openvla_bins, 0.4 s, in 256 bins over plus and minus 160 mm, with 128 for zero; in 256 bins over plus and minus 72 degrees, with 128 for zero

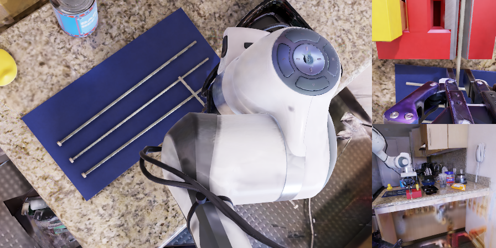R 46 -23 681, -19 11 98, -72 66 -21, 18. Camera 708, 19 -11 -98

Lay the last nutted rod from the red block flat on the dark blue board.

129 128 126 127 127 128 1
